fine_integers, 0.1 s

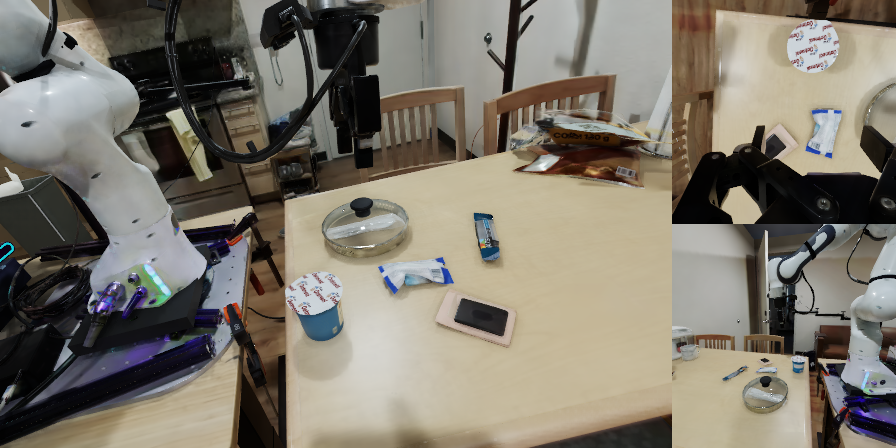R 382 -158 292, -12 -15 -98, -8 99 -14, 88. Camera 316 -581 475, 5 84 -54, 97 -17 -17
38224,-15809,29246,1050,-30055,2169,8807

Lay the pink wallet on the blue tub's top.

41818,-17190,26761,-879,-30323,1844,8807
